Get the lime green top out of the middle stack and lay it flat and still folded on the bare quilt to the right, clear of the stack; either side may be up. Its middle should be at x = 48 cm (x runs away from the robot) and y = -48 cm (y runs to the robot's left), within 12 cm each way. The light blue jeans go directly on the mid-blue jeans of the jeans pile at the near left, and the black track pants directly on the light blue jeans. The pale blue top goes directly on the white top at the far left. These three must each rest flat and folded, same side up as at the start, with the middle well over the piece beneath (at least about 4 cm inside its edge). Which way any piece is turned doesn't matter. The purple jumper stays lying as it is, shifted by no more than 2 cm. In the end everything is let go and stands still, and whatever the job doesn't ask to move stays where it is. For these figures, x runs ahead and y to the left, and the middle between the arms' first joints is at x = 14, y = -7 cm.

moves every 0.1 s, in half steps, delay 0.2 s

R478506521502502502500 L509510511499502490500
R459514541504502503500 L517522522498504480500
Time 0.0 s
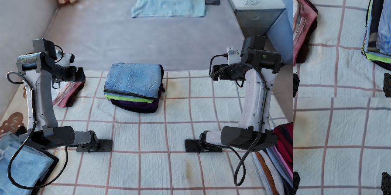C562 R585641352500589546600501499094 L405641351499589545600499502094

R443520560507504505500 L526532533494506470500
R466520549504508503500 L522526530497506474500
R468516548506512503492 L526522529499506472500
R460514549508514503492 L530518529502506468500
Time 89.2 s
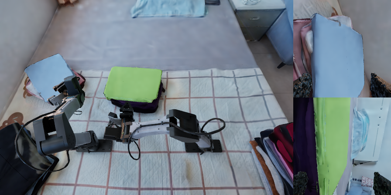C562 R468679331498525597501403525077 L362673352411533530478409534067

L486436488514490502492
L486432488519490504500
L486436488519490504500
L487442490516490502500
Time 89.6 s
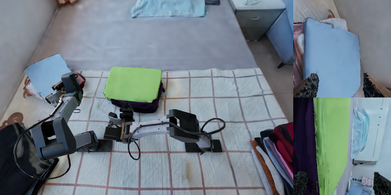C562 R468679331498525597501403525077 L363668352411534529477409536051

L487442490516490502500
L487442490519490504500
L487442490521490503500
L487446490521490503500
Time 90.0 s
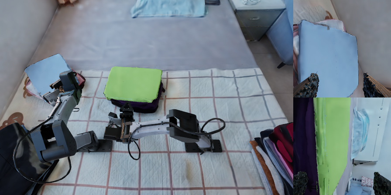C562 R468679331498525597501403525077 L363665351411535529477410537051

L487448492521488503500
L487454492521488503500
L485456492521488503500
L485458490521488503500
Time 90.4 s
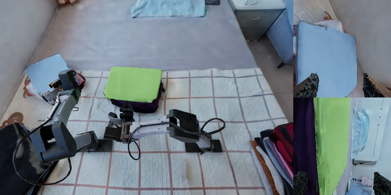C562 R468679331498525597501403525077 L363663351411535529477410537051

L485458490521490503500
L487462492519492504500
L489474493514494502500
L489486495508494503500
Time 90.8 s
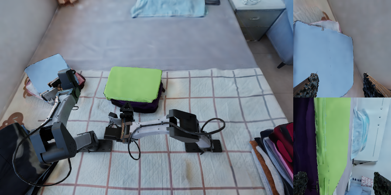C562 R468679331498525597501403525077 L363660351410533529477409533051

L494492501506496501500
L496494502
L499498504
hold
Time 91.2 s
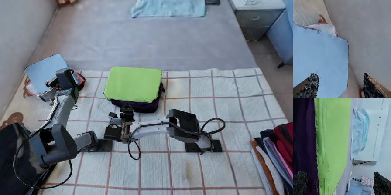C562 R468679331498525597501403525077 L362658350409531528477407529051

hold
hold
L500504500
L500506500
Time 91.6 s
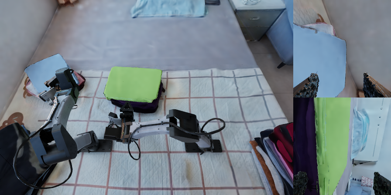C562 R468679331498525597501403525077 L362657351409530528477406527051

L500504500
L500504500
L500504500
L500504500
L500504500
L500504500
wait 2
L500502504496502500500
L503504510494506499500
L506502519488512500500
L512500535482520500500
L520500550474528499500
L528506565466538498500
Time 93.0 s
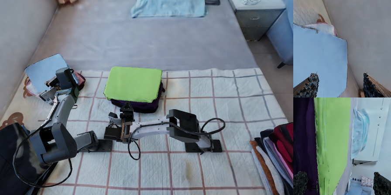C562 R468679331498525597500403525077 L361658351409531528477407529051

L538510576459546497500
L549518585451554498500
L558522592445560499500
L567526596442566501500
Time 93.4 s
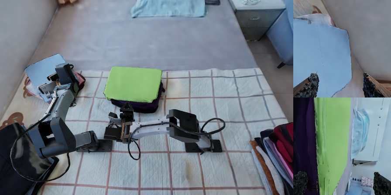C562 R468679331498525597500403525077 L363657360413534535483412544051

L575530599440572502500
L583534600438578504500
L593538601436584508500
L605540600435590510500
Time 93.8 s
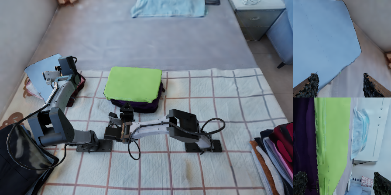C562 R468679331498525597500403525077 L370658374424544548499425566051

L615544598437596512500
L625544593439602514500
L632548586441606513500
L641550579445608515500
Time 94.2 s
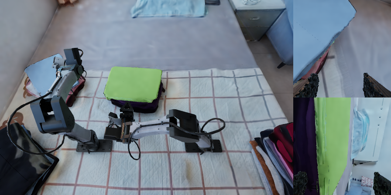C562 R468679331498525597500403525077 L384662393446558562537450579051

L648552572450612516500
L655554561454614516500
L658554551460616515500
L660552540463616513500
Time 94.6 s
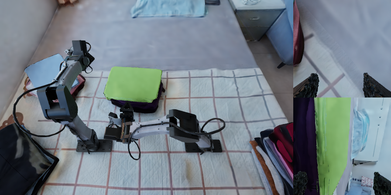C562 R468679331498525597500403525077 L399667405469568566571470564051

L661550528469616512500
L663550518475616509500
L662550506479616507500
L661548498484614502500
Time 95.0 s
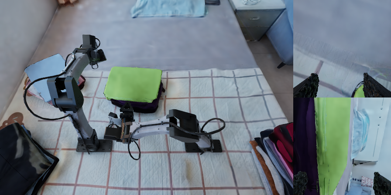C562 R468679331498525597500403525077 L419673414497577563596485524051

L656544491488610500500
L651540481492606497500
L646536474493600495500
L639532466497596490500
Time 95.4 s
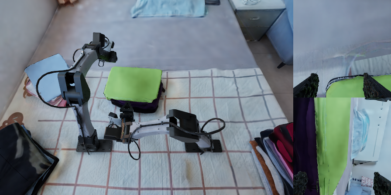C562 R468679331498525597500403525077 L439679418523582553596490475051

L630530462497590488500
L620530459498584486500
L611526456498578484500
L601524453498570482500
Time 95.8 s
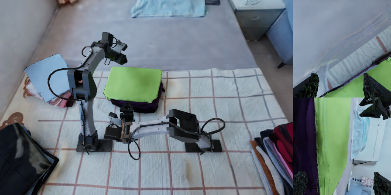C562 R468679331498525597500403525077 L455682419542581541578491438051

L593520452498562482500
L583516453498554482500
L573514457496548482500
L562512460496540484500
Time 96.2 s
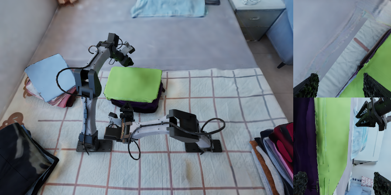C562 R468679331498525597500403525077 L468685416555578528554491416051

L550512464492530485500
L540510465490522487500
L534508467488516487500
L532508470488514487500
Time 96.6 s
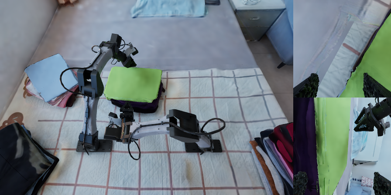C562 R468679331498525597501403525077 L472686415560577524544493411051

L531510470488512487500
L531510470489512489500
L527510474489510489500
L520512479489508493500
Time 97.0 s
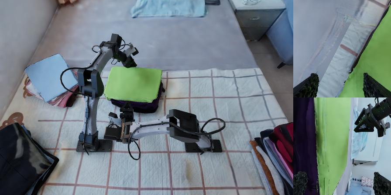C562 R468679331498525597501403525077 L473685414562576522542492410051

L510508487493504495500
L501500496
L500492500
L498492502
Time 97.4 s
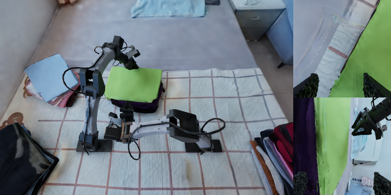C562 R468679331498525597501403525077 L476688411565575515538486409051

L496494502
L496494502
L496494502
L498494502
L498494502
L498492502
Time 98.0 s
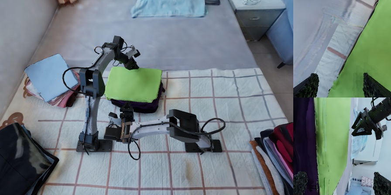C562 R468679331498525597501403525077 L476688411565574515538485409051

L498490502
L500488504
L500486504
L499486504
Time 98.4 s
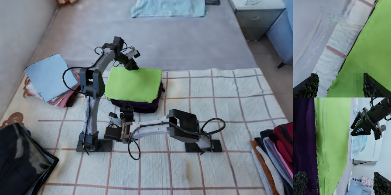C562 R468679331498525597501403525077 L476689411565574514538484409051

L499486504
L498488502
L500490502
L500492502
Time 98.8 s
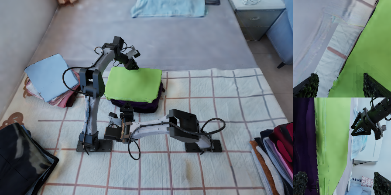C562 R468679331498525597501403525077 L476688411565574515538485409051

L498496502
L498498502
hold
hold
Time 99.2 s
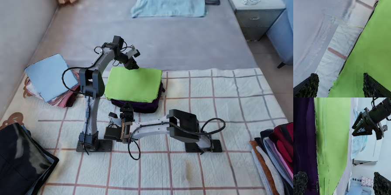C562 R468679331498525597501403525077 L476687411566574515537486408051

L502504500500502502500
L506508497500504502500
L506510497500506500500
L504516498
L506522497
L504524498
L504530498
L503536496
L503538496
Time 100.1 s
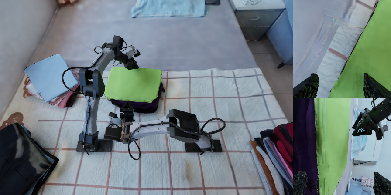C562 R468679331498525597501403525077 L476687411566574516537487408051

L503538496
L503538496
L503538494
L503540494
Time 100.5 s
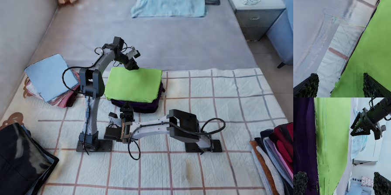C562 R468679331498525597501403525077 L476689411566574516537487408051

L503538496
L503534496
L500500500500500500500
hold
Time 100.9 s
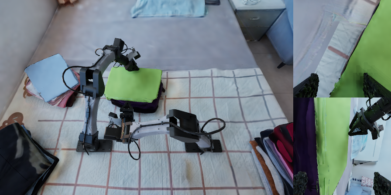C562 R468679331498525597501403525077 L476692411566574516537487408051

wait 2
L500508500
L502514500
L500518498
L502522498
L502528498
L502532498
L502538498
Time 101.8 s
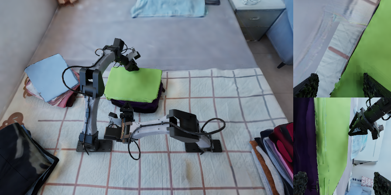C562 R468679331498525597501403525077 L476691411566573516537487408051

L502544498
L501546496494502503500
L500500500500500500500
hold
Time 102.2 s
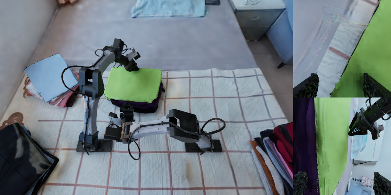C562 R468679331498525597501403525077 L476692411566573517537488408051

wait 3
R493522505500502500500 L498504484
R487546510500506500500 L496502468
R480566515500508500500 L494504454
R474586519500510498500 L494504450
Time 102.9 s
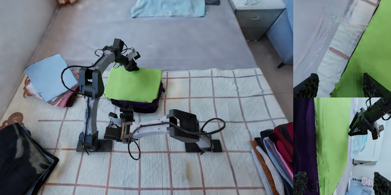C562 R468679331498525597501403525077 L476691411566573517537489408051

R483580528501508496500 L496506452
R494562535501506496500 L498512448
R495538527 L497520442
R494532517 L497526440492500503500
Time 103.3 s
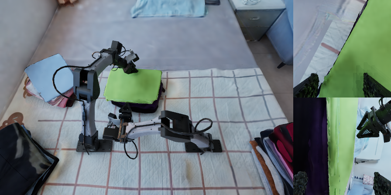C562 R466687333501525597501403525077 L475689404567572519537491407051

R495530507 L497522446
R496532502 L498516448
R498532502 L496514448
R498530502 L496514450
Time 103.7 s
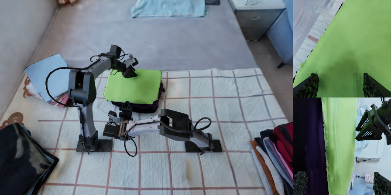C562 R465688336502525597504403525077 L474690396567572518536489407051

R498530502 L496514454
R500526502 L497514460
R500516502 L498514468
R500506502 L498514480
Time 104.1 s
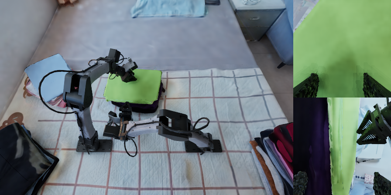C562 R465690336502525597502403525077 L473690388567573517536489407051

L498514482
L498514482
L497514476
L497514476
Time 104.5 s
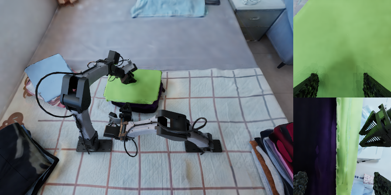C562 R465692336502525597501403525077 L473690384567573517536489407051

L499514476
L498514482
L500514488
L499514494
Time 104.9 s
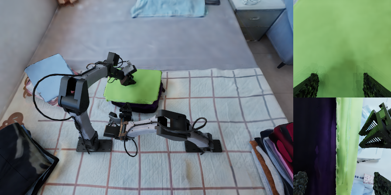C562 R465692336502525597501403525077 L472689381567572517536489407051

R500498500500500500460 L499516494
R500496500500500500460 L499516492
R500496500500500500460 L499516494
R500496500500500500462 L499514494
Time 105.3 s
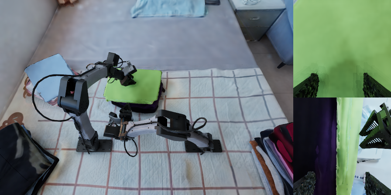C562 R465692336502525597501403525048 L472689381567572518536489407051

R500498500500500500472 L500510496
L500510496
L500510496
L500510496
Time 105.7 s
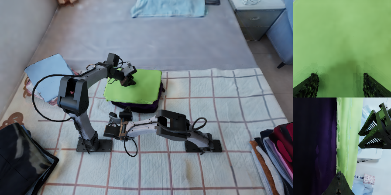C562 R465692336502525597501403525000 L472690381566572518537490407051

L500508496
L500508496
L500508496
L500508496
L500508496
L500508496
L500508496
L500508496
L500506496
L500506496
L500506496
L500506496
L500506496
L500506496
L500506496
L500506496
L500506496
R524482513492504513500 L498476498
R546468529481508527500 L498446498
R567454538473512540500 L480438502498488502500
R570438542470514550500 L461432507498474502500
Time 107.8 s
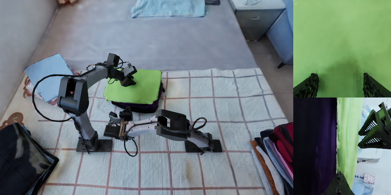C562 R467692337503526597501403526000 L472690381566573518537490408051

R543448523475508545500 L462434515504474501500
R544468513475506543500 L448434521508464501500
R552486510471506542500 L433440527510456503500
R566490510466506549500 L419448528508448503500
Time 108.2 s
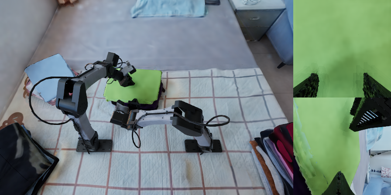C562 R477683345506536593521408534000 L470688378562577518544485412051

R568476516467510557500 L416444537512444502500
R564474510468510563500 L416444539514442502500
R551480502468508565500 L416444541518442502500
R546492494468506565500 L416444541520440499500
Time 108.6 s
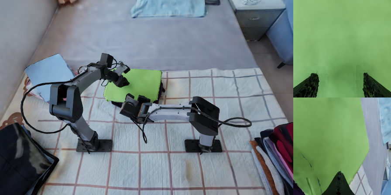C562 R490681349504550587537419545000 L459687377552581527564483425051

R543496491470504564500 L416446541522440499500
R537496487470504564514 L416446541522440499500
R529494486472502566507 L414446541524440499500
R518494486472502568506 L414446539526440499500
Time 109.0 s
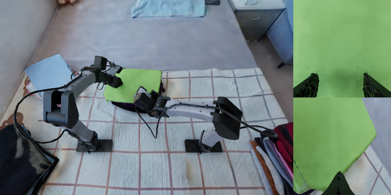C562 R502679350497561579558437551002 L447688376539584537583485446051

R514498484472502568500 L412448535526438499500
R504496483472500568513 L418450534526440499500
R498496482472498570512 L424452538526440499500
R492494483472498570518 L438468538520456499500
